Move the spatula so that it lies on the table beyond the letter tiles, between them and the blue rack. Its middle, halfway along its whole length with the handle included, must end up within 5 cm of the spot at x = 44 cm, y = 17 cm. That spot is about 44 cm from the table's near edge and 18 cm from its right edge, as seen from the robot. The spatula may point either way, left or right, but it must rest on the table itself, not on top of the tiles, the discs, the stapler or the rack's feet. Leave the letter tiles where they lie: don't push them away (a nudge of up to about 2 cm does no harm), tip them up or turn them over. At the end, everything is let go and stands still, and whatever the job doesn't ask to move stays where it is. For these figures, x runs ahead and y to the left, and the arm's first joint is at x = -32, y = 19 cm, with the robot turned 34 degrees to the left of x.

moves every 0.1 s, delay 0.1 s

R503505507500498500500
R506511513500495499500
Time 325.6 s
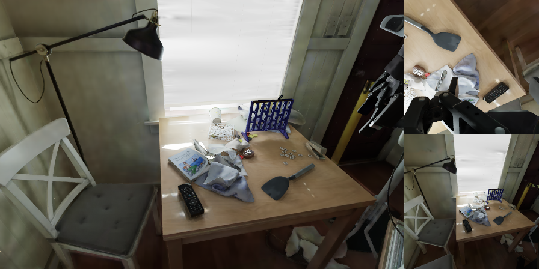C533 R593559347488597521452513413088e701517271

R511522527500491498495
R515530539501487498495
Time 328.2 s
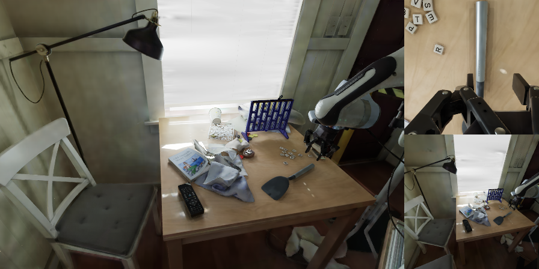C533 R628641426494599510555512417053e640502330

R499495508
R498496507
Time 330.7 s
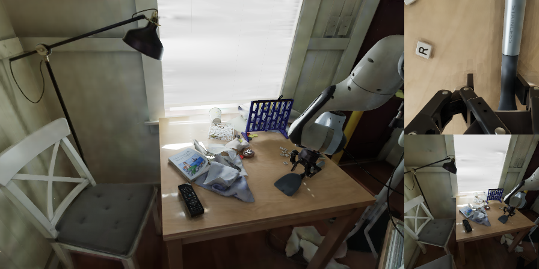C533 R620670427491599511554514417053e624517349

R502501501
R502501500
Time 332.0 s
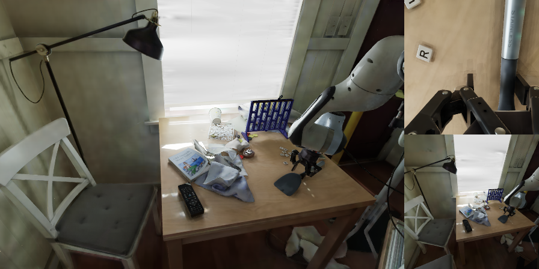C533 R621670427493599511555513417053e624518350

R537497508e525495511
R540498511e528496514
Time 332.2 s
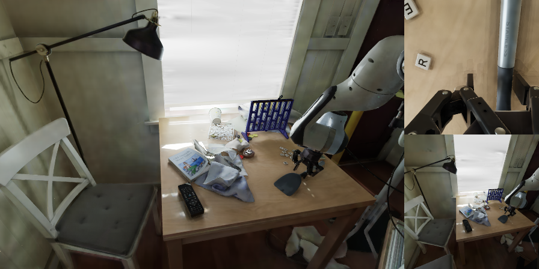C533 R626670429494599512554513417053e626518351

R533498511
R523497511500498502500
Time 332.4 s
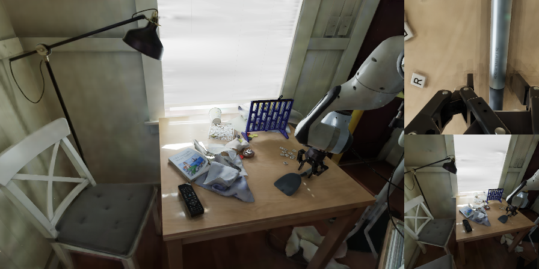C533 R633671430495599511553512416053e629518354

R511496509501497502500
R502496507501497502500
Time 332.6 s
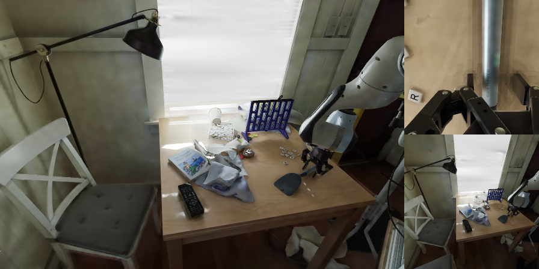C533 R637671432494599511553513416053e632518355

R498497503500497502500e511497502
R496497502500497502500e510497501
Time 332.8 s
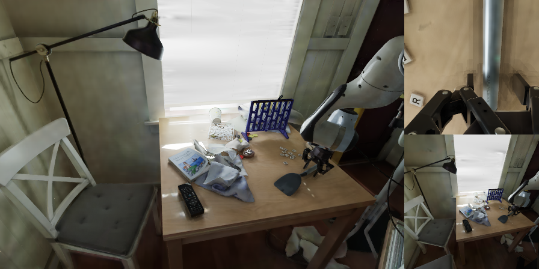C533 R637671433494599512554513417053e633518356

R497497501
R498496501
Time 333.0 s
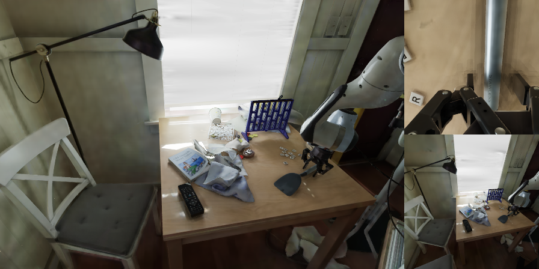C533 R637671433494599511555513417053e633518356

R498495501
R497495501
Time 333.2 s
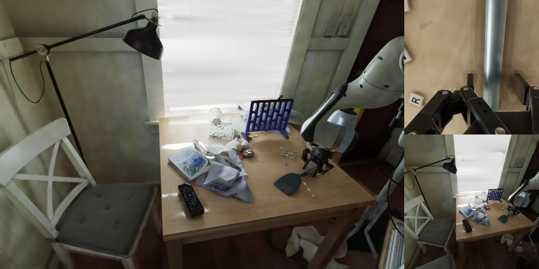C533 R637671433493599511555513417053e634518356

R498495500
R499496500
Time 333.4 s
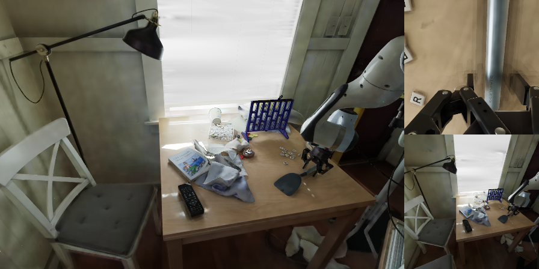C533 R637671433493599512555514417053e634518356

R500497499
R500499498
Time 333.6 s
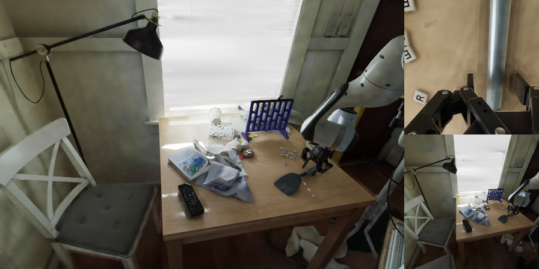C533 R636670434493599512554514417053e634517356

R500500497
R500501496
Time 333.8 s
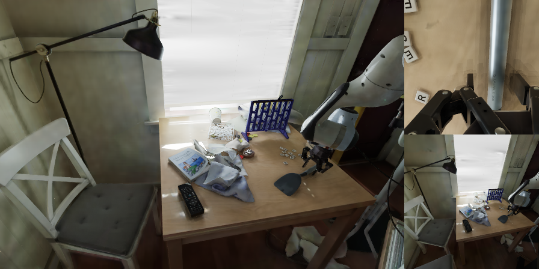C533 R637670434493599512555514417053e635517356

R500501496
R500501496499500500460
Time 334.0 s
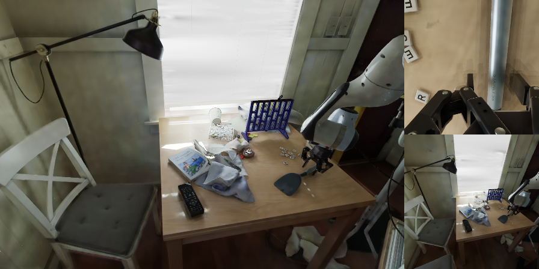C533 R637670434493599512555514418053e635517356

R500501497499500500460
R500500497499500500460
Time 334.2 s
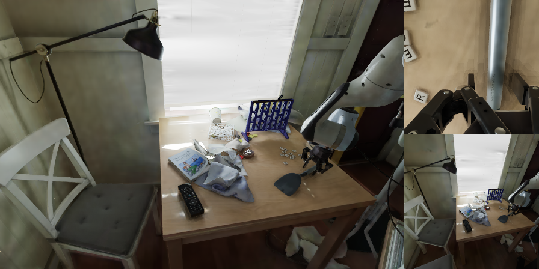C533 R637670433493599512555514418041e635517356

R500500498500500500460
R500499499500500500468
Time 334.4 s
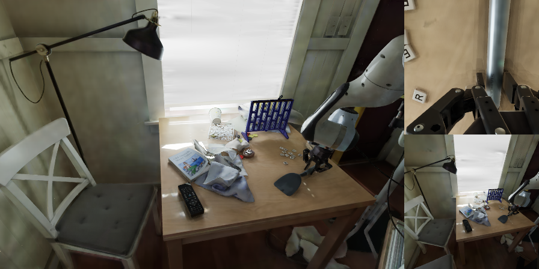C533 R637670433492599511555514418021e635517356

R500499500500500500478
R500499500500500500481
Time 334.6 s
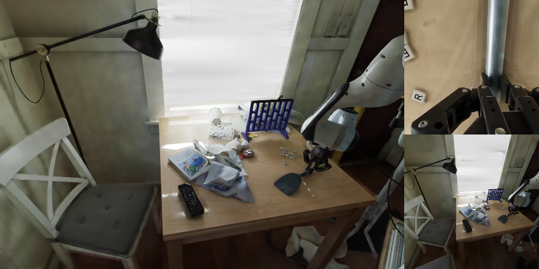C533 R637670433493599511555514418019e635517356

R500499500500500500481
R500499500500500500481
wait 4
R501494501
R502488502
R503476506
